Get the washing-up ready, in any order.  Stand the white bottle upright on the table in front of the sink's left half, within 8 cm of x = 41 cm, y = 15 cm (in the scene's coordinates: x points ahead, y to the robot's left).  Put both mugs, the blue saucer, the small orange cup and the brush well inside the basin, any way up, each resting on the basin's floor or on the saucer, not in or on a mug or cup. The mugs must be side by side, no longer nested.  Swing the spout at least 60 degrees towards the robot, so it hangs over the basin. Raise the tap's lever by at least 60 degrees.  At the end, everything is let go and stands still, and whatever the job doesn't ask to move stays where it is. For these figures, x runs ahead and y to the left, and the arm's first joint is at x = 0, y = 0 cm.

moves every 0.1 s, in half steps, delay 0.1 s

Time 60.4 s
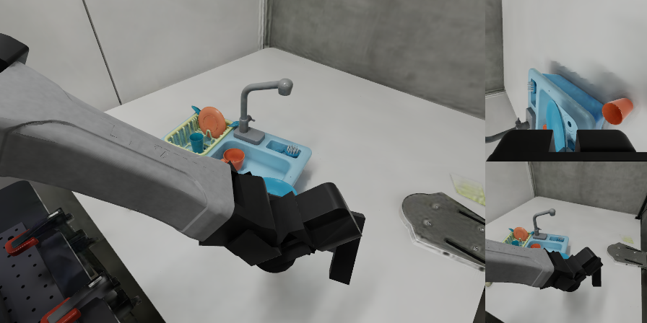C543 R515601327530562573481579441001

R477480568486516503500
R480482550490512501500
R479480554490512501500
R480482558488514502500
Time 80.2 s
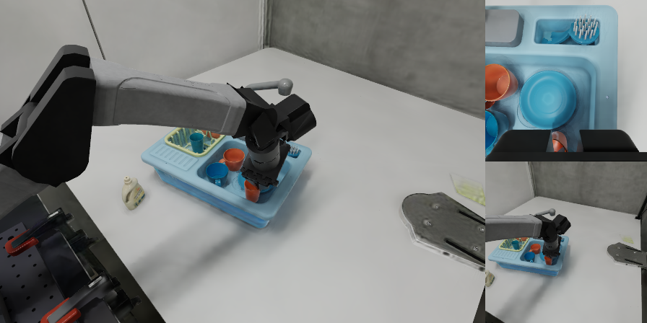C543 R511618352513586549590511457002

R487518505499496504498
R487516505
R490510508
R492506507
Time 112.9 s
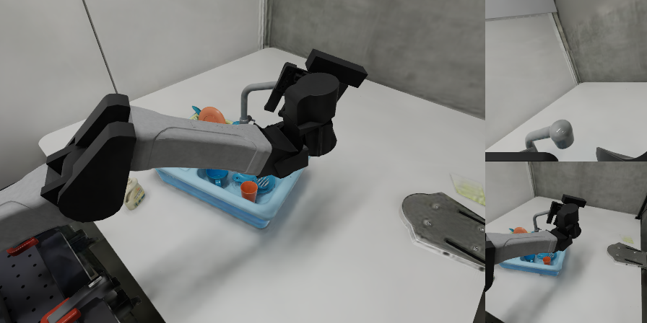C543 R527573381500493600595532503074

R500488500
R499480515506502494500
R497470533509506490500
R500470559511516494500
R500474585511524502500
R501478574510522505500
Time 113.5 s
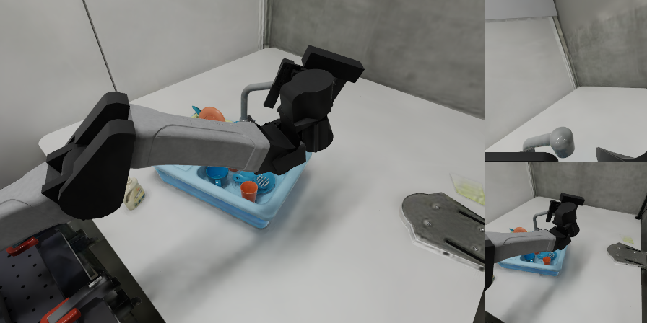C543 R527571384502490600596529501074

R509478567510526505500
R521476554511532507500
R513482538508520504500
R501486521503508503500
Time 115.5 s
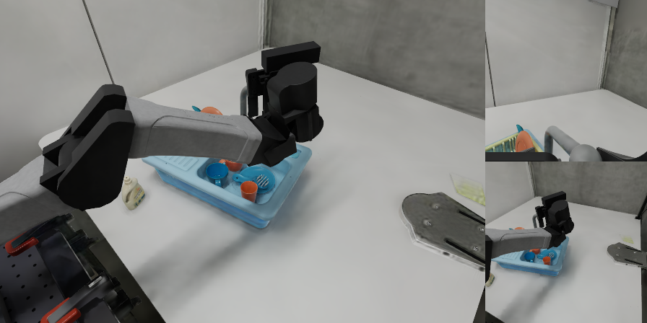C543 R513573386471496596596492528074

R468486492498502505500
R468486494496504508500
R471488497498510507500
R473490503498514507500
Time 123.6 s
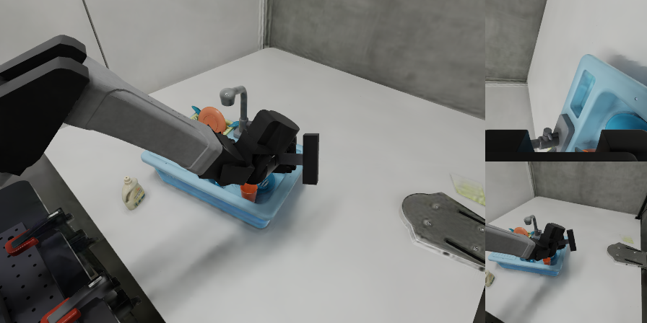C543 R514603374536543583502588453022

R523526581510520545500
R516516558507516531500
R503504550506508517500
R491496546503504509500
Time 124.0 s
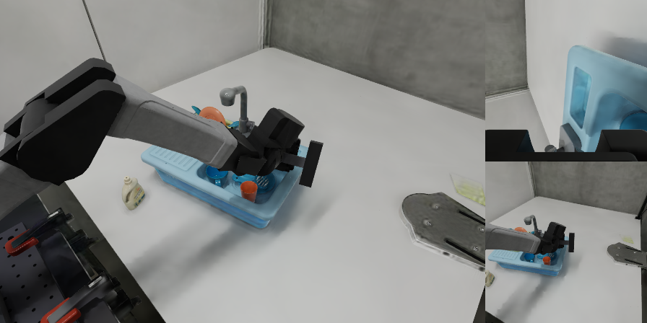C543 R515607383532548582482588456022

R489496542502500506500
R485498541
R486500539501498502500
R489502534
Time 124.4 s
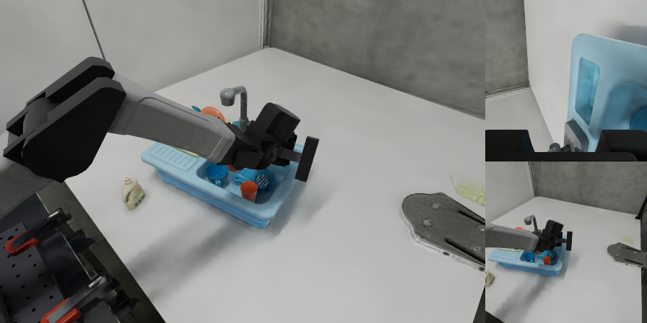C543 R513607388530547583479588457022

R490502531
R490502531501500502500
R490502531
R488504532500500500500
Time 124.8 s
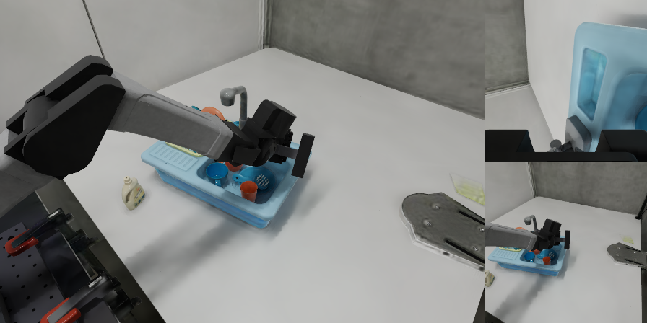C543 R511607390529547583480588457022

R493504528
R495504523
R500504519
R503504516
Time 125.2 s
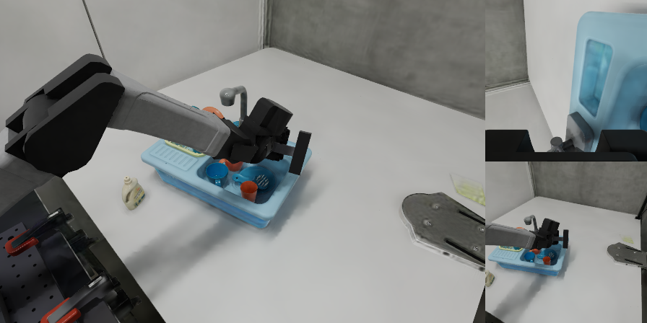C543 R509607392527547584480588457022

R503502516
R502504516
R502502516
R500500513
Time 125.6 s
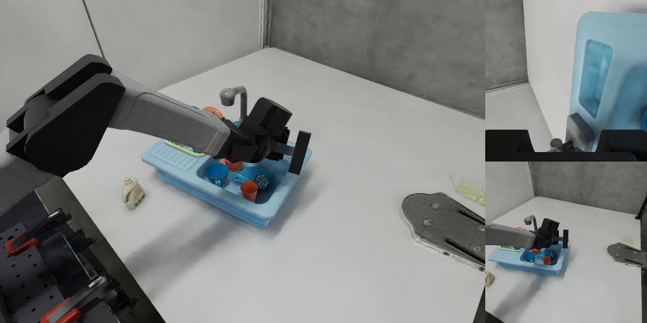C543 R510607392528548583480588457022

R503498508
R505496502
R504496499
hold
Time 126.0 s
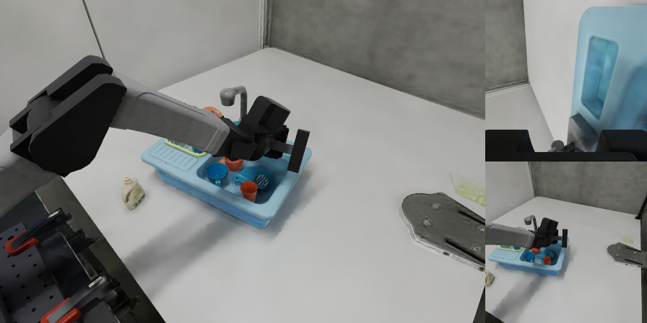C543 R510607394529548583480588457022

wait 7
R493500505501496502500
R487498511503494501500
R484496514502494499500
R481494517504492499500
R481496517503492501500
R475498519503492501500
R473498520503490501500
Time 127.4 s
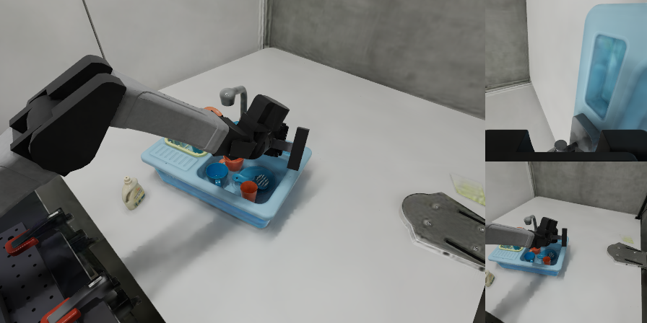C543 R509606395529546584481588457022

R473500520501490502500
R476500517501492502500
R481500513501494502500
R484500510501494502500
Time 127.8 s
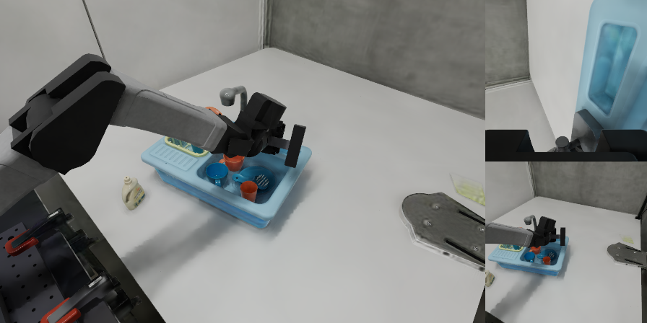C543 R507606397527546584482589457022

R487500507
R487500507
R487500507
R489500506
R491500505
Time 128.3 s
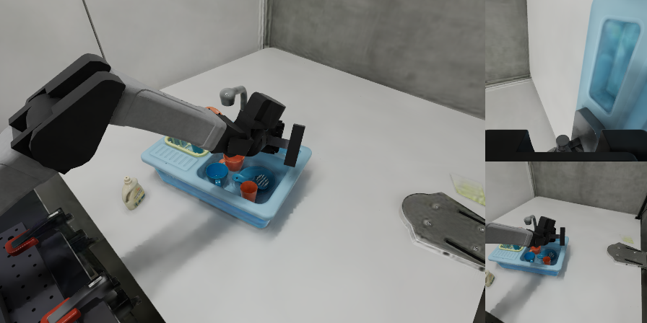C543 R507606397526546585482589458022

R495500504
hold
hold
hold
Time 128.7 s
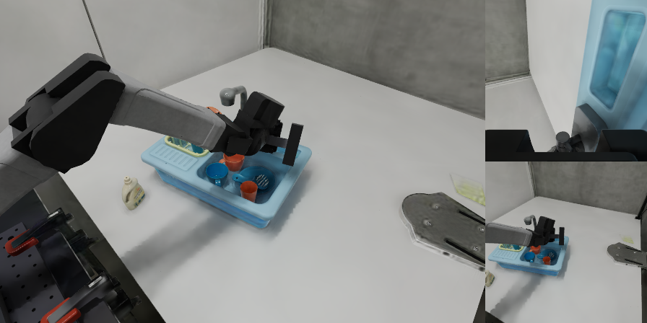C543 R505606398524546585482589457022

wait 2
R501502502
R498502505
R498502505
R498500505
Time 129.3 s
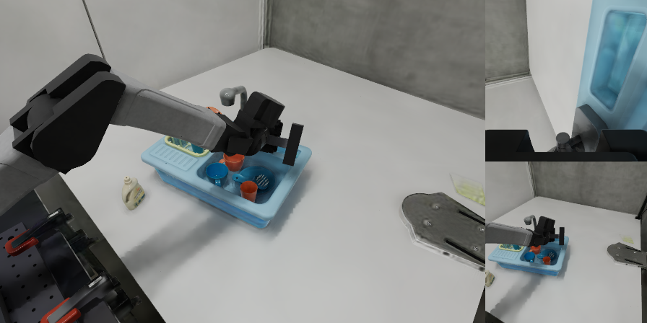C543 R505606398524546585482589457022

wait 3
R501498504501502497500
R504496505
R505492507502502493500
R507488508504502492500
R509484507505502490500
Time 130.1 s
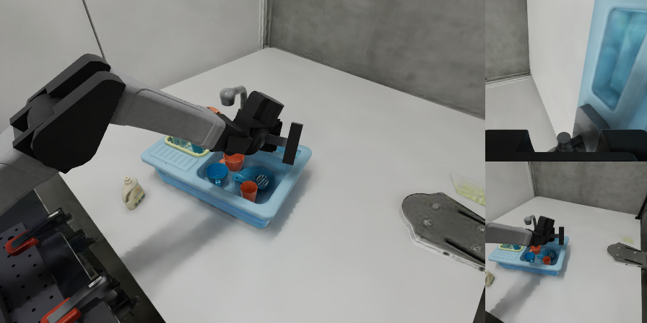C543 R505606399525545586483589458022

R509482507507502489500
R511478507507502489500
R511476507507502489500
R511474507507502489500
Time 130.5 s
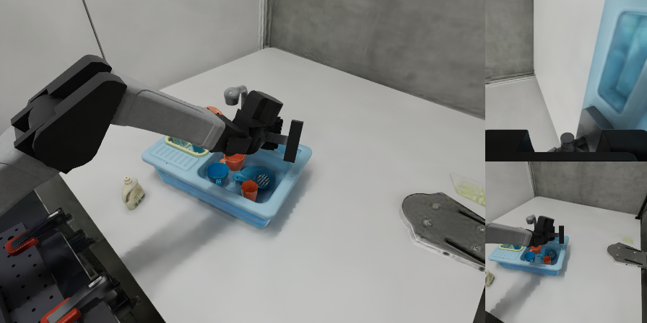C543 R506605400526542587486591460022

R511472507508502487500
R513472506508502487500
R513472506508502487500
R514472504509502488500
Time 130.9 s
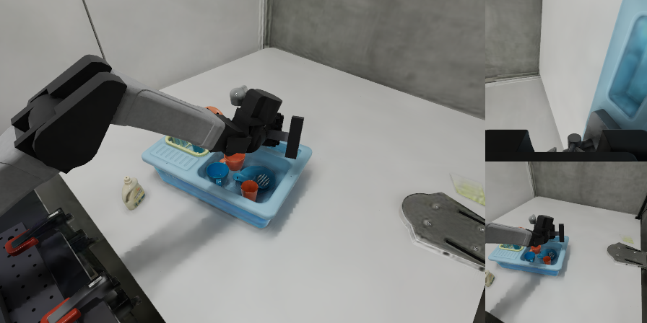C543 R507603401528539588490592462022

R514470504509502488500
R513470502507502489500
R513468502507502489500
R531468479507508489500
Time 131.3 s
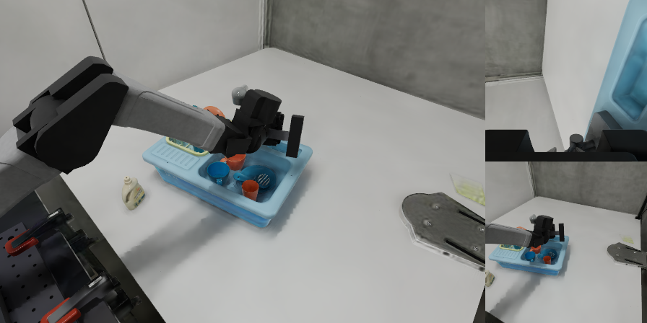C543 R507602402528537589492593464022

R550468455505514490500
R560472436504518492500
R544476410503528497517
R525474391504536501517
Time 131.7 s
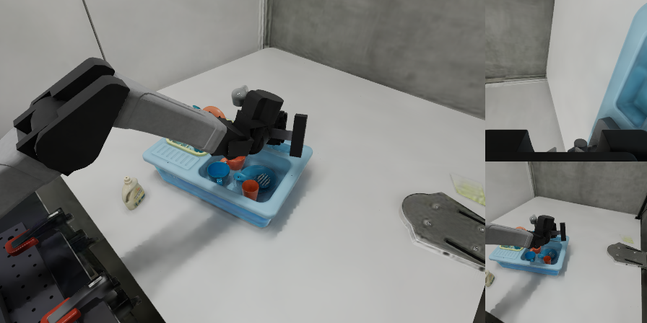C543 R510601401531533589495594467022

R507466406504534505507
R493440420507534502516
R488422426510536499518
R484422425508536499507
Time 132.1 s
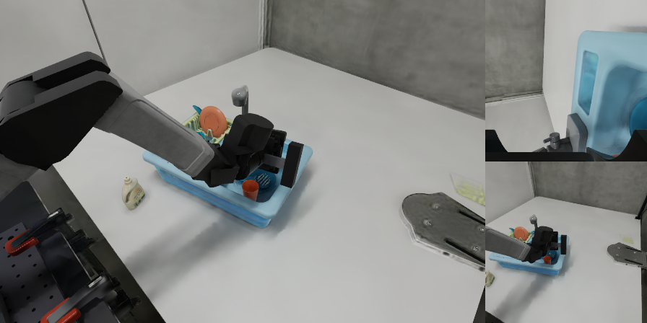C543 R510606386542535584487594467050

R497434439508528499500
R503446442506526500518
R501454442506526500518
R499454443506524498507
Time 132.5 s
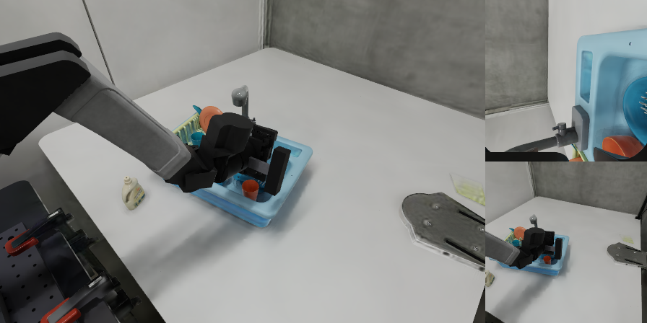C543 R505601379552534579482594471071

R502450451506522498500
R504446456507520495500
R504446458507518495500
R504450458507516495500
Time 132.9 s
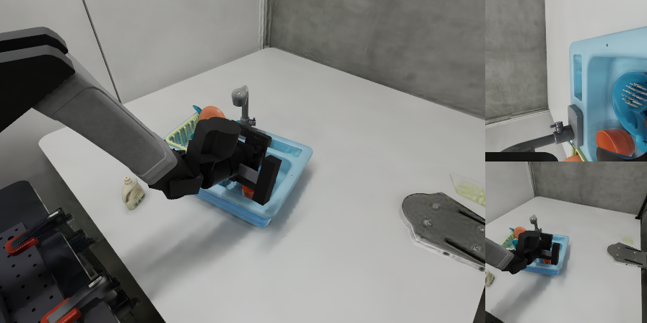C543 R503601374557534575479594473074

R504452458505516496500
R502454459505516496500
R504452464504514494500
R508452469506512494500
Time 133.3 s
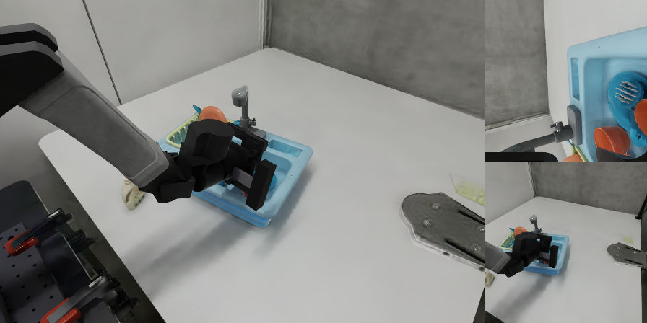C543 R502601371559535573477594474074

R510452473506510494500
R508456474504508494500
R508456476504508494500
R508456476504508494500
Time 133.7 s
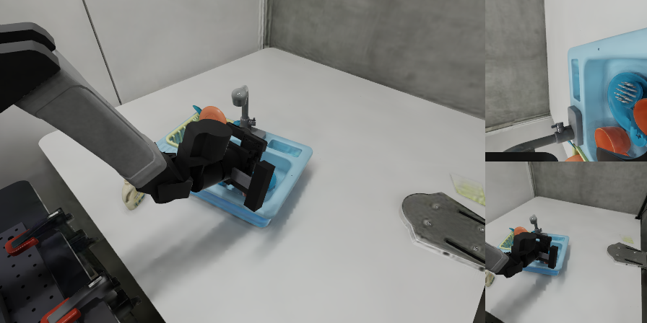C543 R502600371560534572477594475074

R510458481504506494500
R507470489504504494500
R501486496
R496504499
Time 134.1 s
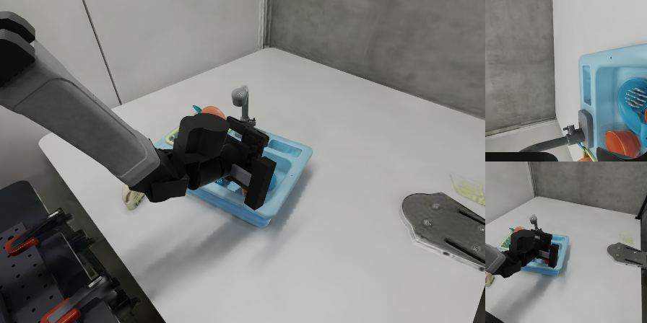C543 R504594368564530571479595478074

R496508499
R498504501
R499504503
hold
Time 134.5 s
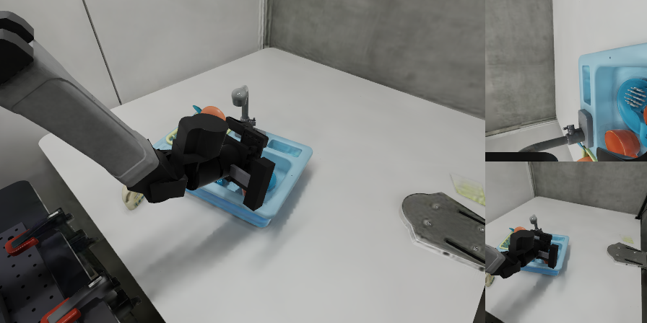C543 R503594368564531571479595478074

hold
hold
hold
hold
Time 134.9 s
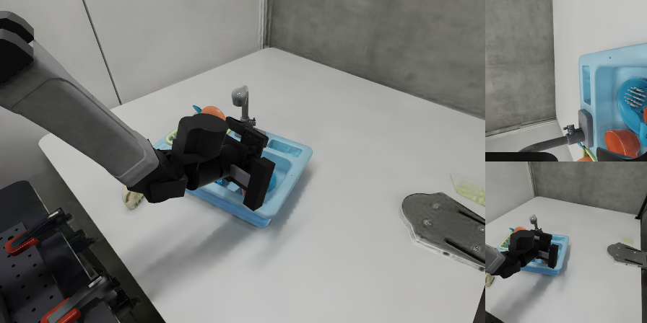C543 R503594368564531571479595478074

hold
hold
hold
hold
